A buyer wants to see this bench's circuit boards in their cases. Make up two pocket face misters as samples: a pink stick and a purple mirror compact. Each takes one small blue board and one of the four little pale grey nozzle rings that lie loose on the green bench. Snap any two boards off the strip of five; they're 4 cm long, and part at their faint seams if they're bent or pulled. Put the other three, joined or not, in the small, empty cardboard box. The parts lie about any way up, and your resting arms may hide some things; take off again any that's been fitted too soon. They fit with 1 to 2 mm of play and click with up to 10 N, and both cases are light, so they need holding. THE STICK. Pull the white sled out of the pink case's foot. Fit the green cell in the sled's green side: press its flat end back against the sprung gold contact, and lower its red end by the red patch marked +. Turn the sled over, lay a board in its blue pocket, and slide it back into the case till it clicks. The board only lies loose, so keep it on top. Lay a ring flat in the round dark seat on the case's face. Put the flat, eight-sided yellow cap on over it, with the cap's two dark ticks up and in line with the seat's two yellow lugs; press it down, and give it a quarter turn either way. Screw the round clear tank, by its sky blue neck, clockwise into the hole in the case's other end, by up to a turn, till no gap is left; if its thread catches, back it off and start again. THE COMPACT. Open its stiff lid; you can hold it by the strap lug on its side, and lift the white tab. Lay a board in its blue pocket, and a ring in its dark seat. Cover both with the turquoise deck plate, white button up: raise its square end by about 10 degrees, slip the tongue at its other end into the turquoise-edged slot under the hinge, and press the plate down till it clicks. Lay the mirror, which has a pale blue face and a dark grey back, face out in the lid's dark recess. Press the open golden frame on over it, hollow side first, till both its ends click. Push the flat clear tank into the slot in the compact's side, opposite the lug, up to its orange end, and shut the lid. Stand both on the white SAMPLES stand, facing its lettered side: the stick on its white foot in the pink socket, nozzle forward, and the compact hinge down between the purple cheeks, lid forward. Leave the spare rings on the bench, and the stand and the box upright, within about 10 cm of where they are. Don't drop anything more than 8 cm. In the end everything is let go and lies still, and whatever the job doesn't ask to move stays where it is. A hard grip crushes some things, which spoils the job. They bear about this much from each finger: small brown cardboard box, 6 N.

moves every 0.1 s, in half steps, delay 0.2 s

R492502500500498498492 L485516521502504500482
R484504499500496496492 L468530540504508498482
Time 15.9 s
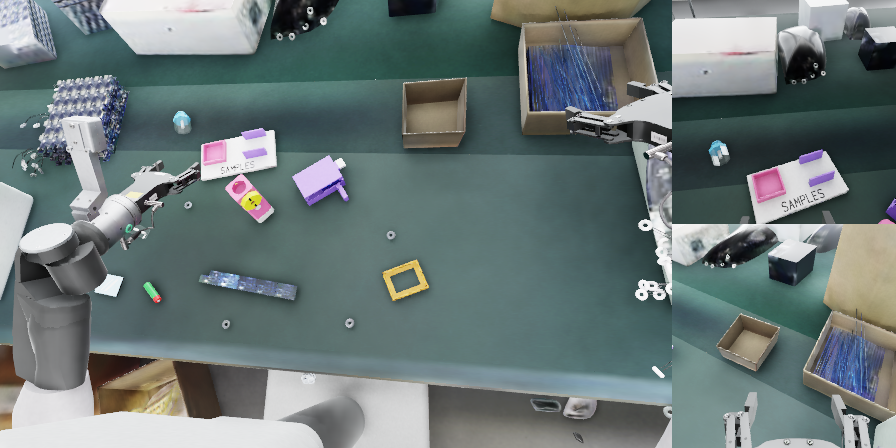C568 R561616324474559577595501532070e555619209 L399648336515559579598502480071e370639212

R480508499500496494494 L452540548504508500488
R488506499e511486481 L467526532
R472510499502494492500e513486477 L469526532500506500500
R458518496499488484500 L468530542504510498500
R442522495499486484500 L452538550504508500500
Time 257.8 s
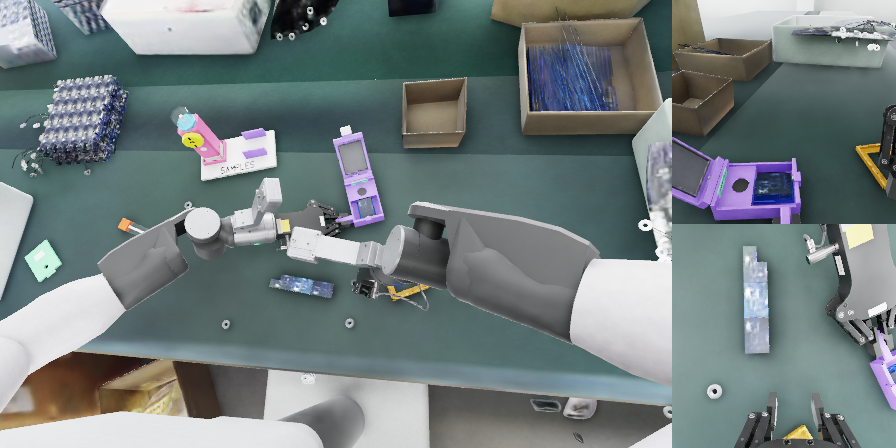C568 R477675287463592513525496597032e564576244 L473684316590541517519500402010e359624253

R490496462498462496500
R492496464500462494500
R490496462500460496500
R492496464498464496500
R495496472498470496500
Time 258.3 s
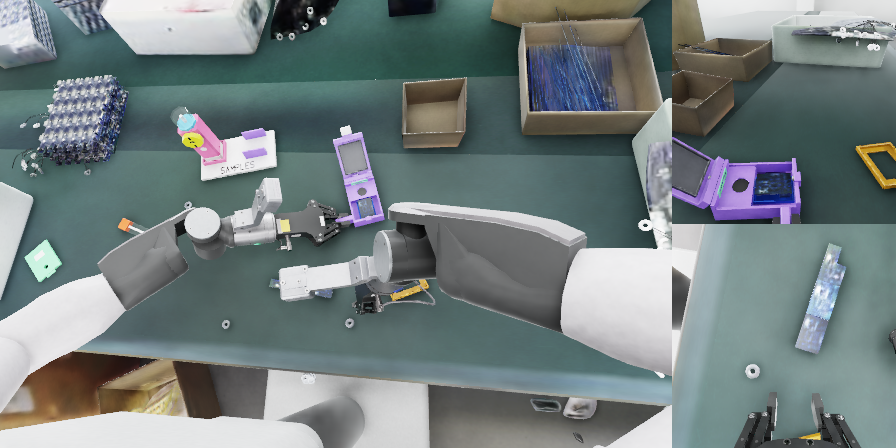C568 R476675276465594498486497599032e562573248 L473684316590541517519500402010e359624253

R495496478500476496500
R495496488500486498500e498504504
R495496488500488500500e498506502
R495498486500488500500
R497498484498488498500
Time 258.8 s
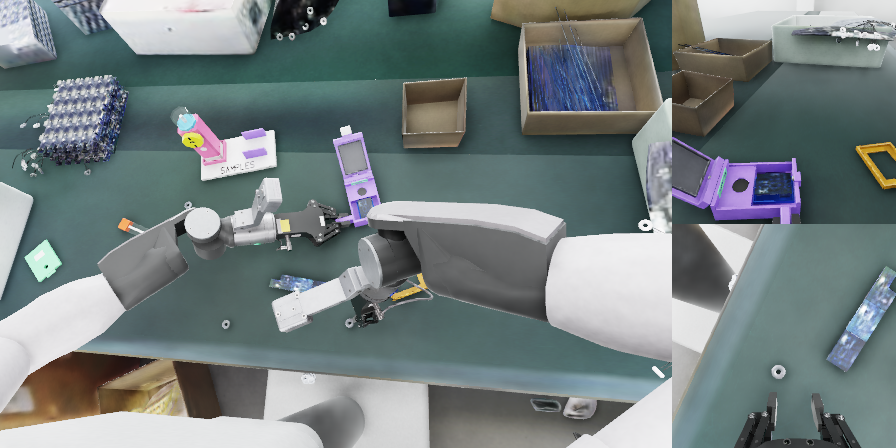C568 R475675271469595491468498595032e560572251 L473684316590541517519500402010e359624253

R495496486498488498500
R498498490500490498500
R498498492500490498500
R497498488500488500500
R498498494500492500500
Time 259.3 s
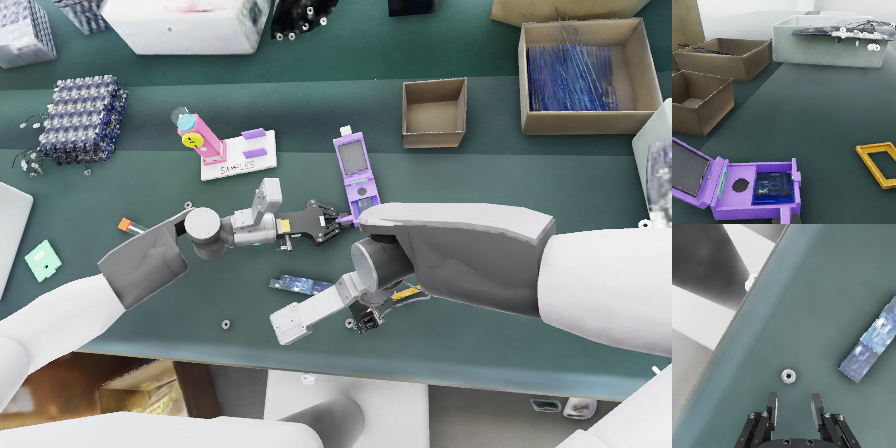C568 R474675268471595487460500592032e559571253 L473684316590541517519500402010e359624253

R500498496
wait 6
R498502498
R496508498
R496512498
R498512498
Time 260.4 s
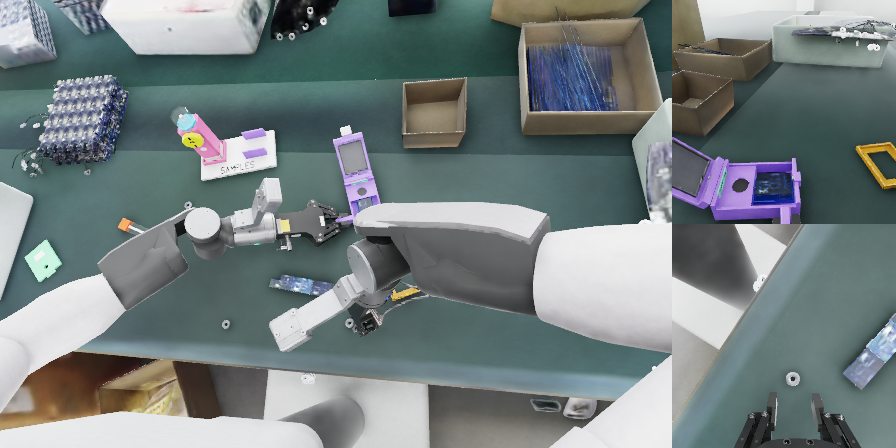C568 R474675267472595486456500590032e558571254 L473684316590541517519500402010e359624253

R498512498
R498514498
R498514500
R500514500
R498514500
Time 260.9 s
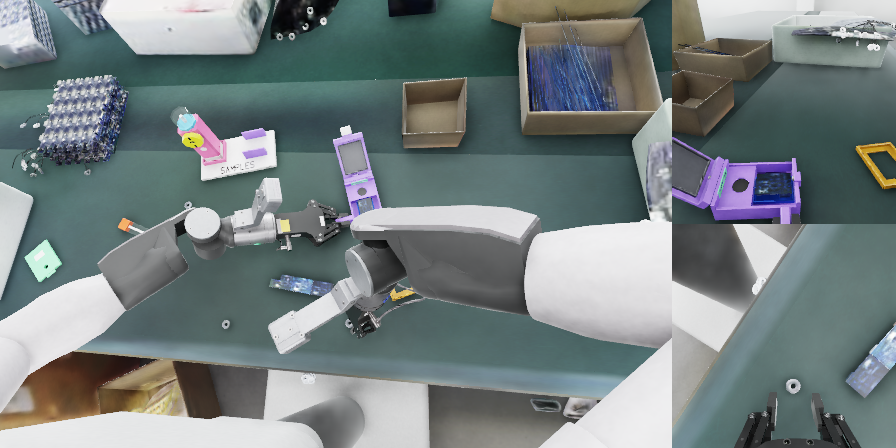C568 R473678267472595486456500590032e557573255 L473684316590541517519500402010e359624253

R498516498
R498516498
R500514498
R498514500
R498514500
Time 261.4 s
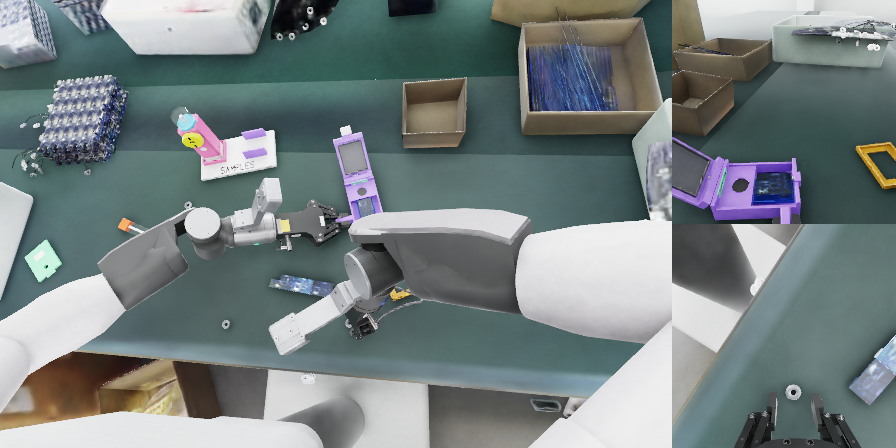C568 R472680266472595486456500590032e556574256 L473684316590541517519500402010e359624253

R498514498e500516500
R498514498e500516498
R498514498
R500512500
R498510500
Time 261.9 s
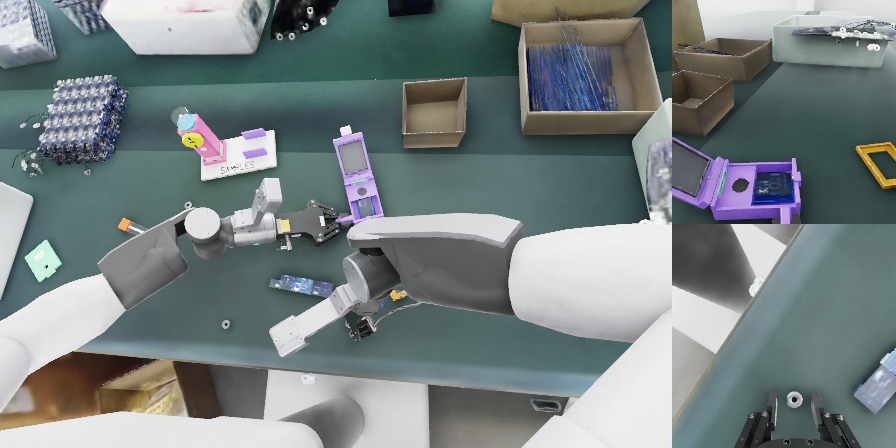C568 R471683266472595486456500590032e555577257 L473684316590541517519500402010e359624253

R498512500
R498508500
R500504500
hold
hold
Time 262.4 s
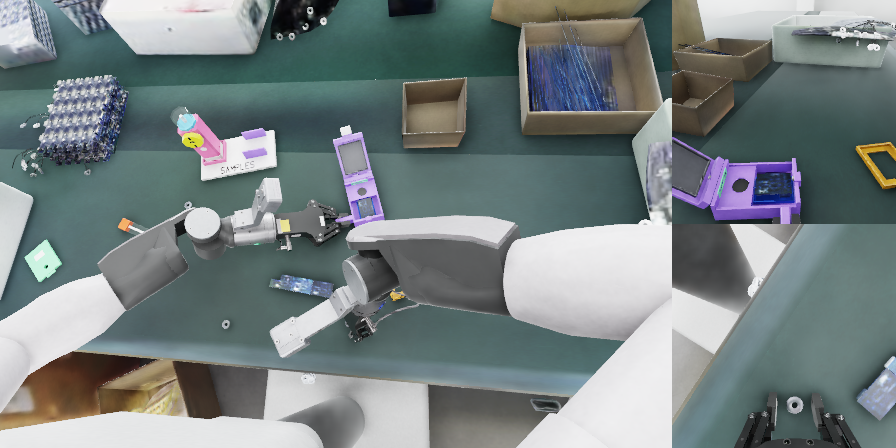C568 R471685266472595486456500590032e555578258 L473684316590541517519500402010e359624253

hold
hold
R500504502
R500504502
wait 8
R502504500500502500475
R502504500500502500476
R502502498500500500486
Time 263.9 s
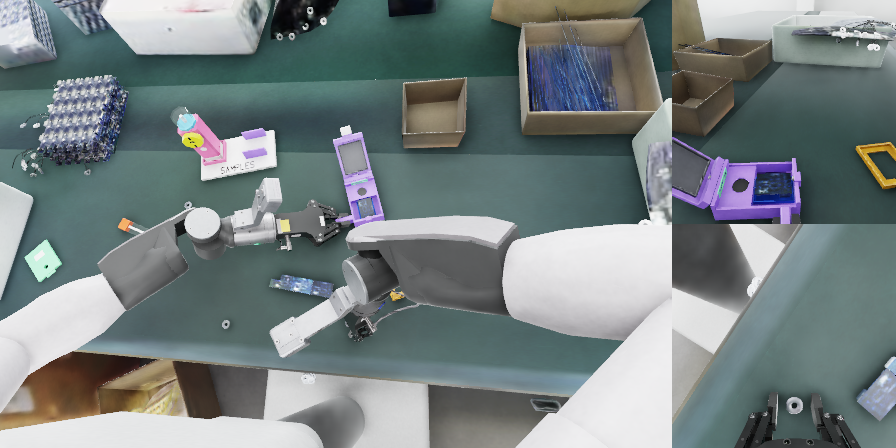C568 R471686266472595486456500590021e555578258 L473684316590541517519500402010e359624253

R500500502500500500492
R500500502500500500492
R500500502500500500492
hold
hold
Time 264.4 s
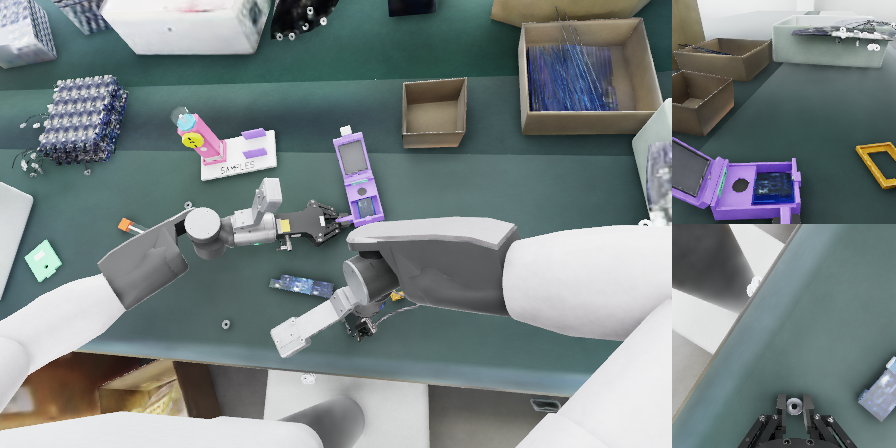C568 R471686266472595486456500590015e555578257 L473684316590541517519500402010e359624253

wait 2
R500492500
R500484502
R500470510500506500490
R501462518500512502490
R504464536498522504490
R506468548498530506490
R511474560498536506490
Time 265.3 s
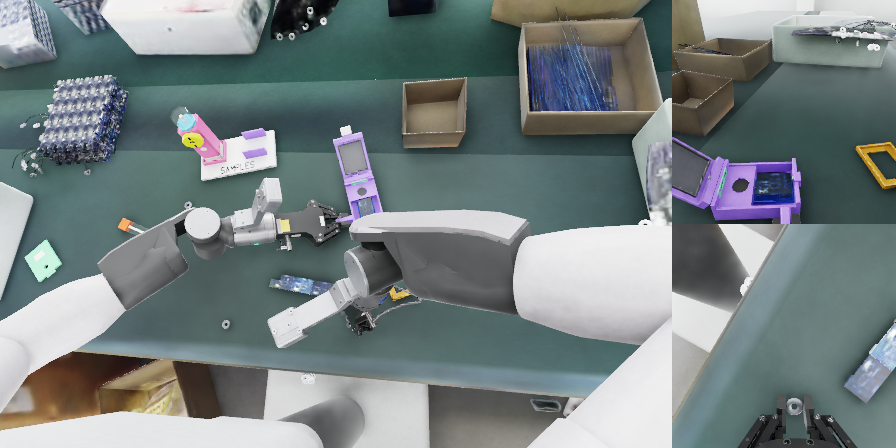C568 R472681268471595487462501593015e557576255 L473684316590541517519500402010e359624253

R513480563498538506490
R513484565498538506490
R511486562498538506490e511520479
R511488564498538504490e507522486
R509492562496540502490
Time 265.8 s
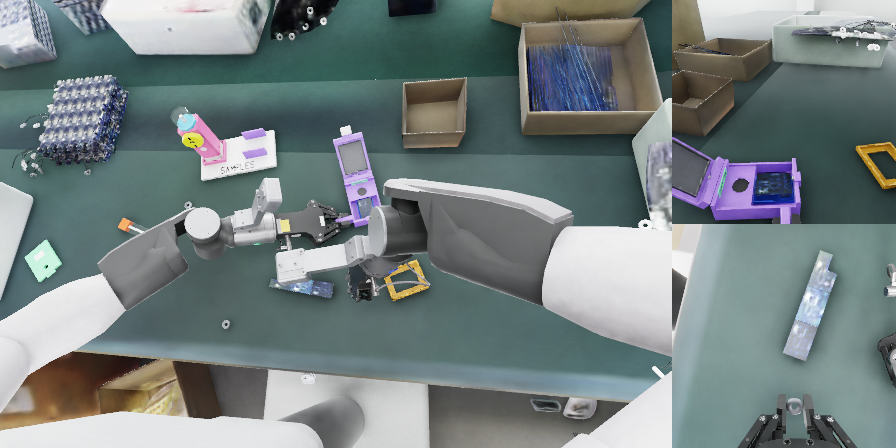C568 R475675286463593497497502600015e560577251 L473684316590541517519500402010e359624253

R507494566498538500490
R505494566500536500490
R503496566500538500490
R503498566498538500490
R503502566498536498490
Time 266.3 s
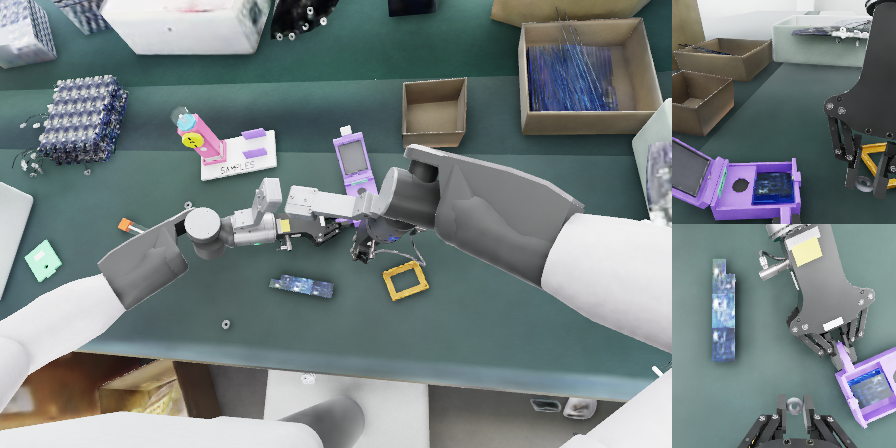C568 R478673303464593510533503594015e559581251 L473684316590541517519500402010e359624253

R501504570498536496490e477538519
R497506564498534496490e473540521
R495510552498528498490
R496508542498522496490
R495504522500512498490
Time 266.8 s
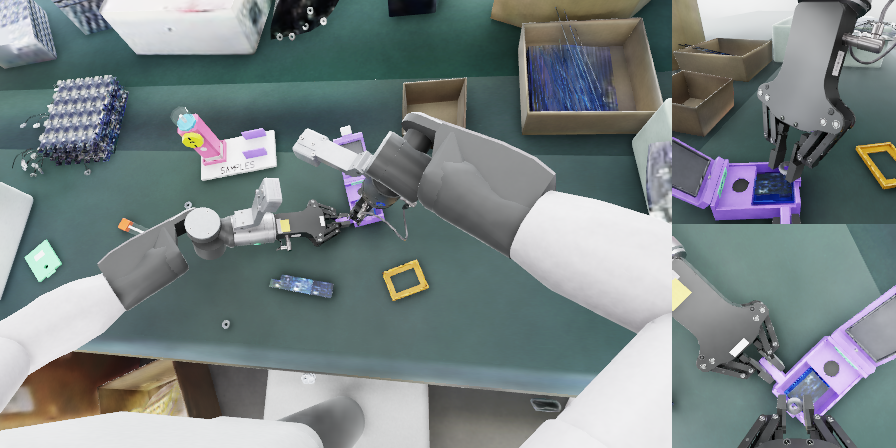C568 R479674319471594518559503580015e555587255 L473684316590541517519500402010e359624253

R493502518500508500490
R497504520498512500490e487496517
R497502522500512498490e485492519
R497500522502508498490
R495498516500506500490
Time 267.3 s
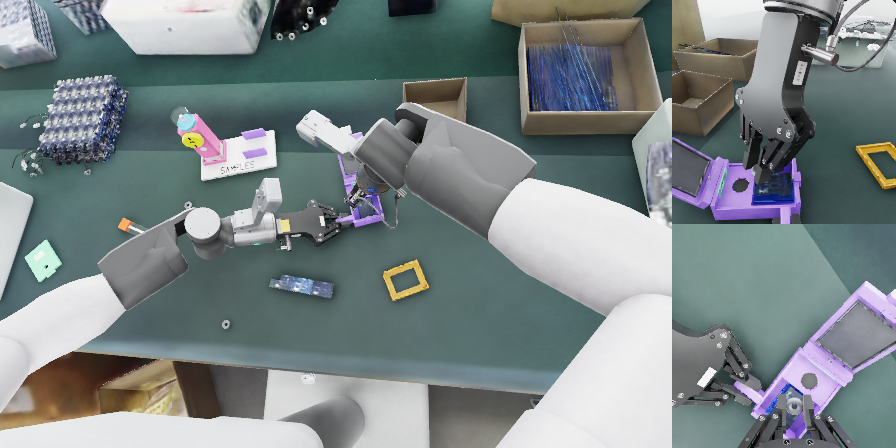C568 R480676326476595521570502571015e551590259 L473684316590541517519500402010e359624253

R497500512500506500490
R496500510500504500490
R496502508498504500490e491484514
R496502510500506498490e491480516
R501496514
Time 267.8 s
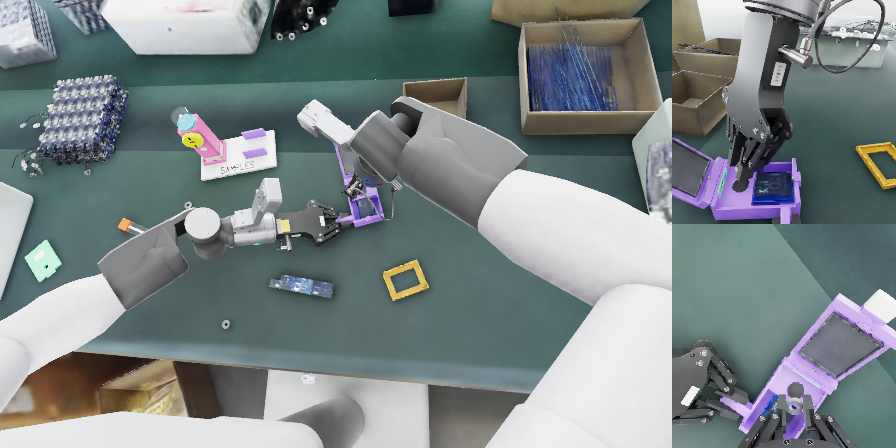C568 R479676329478595521574502567015e549589261 L473684316590541517519500402010e359624253

R496496506
R496498502
R496498500
R496498500
R496498498
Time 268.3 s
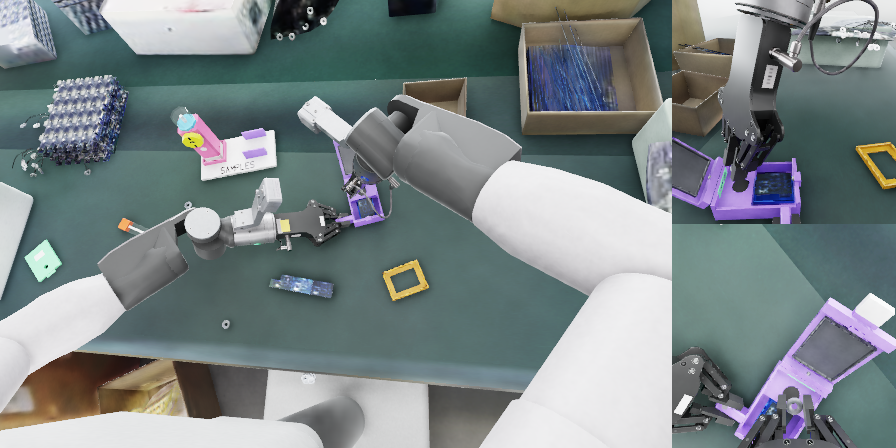C568 R480676331480595523575500566015e547588263 L473684316590541517519500402010e359624253

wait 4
R500504500
R500508500
R500516500
R502520498
R502520496498502500490
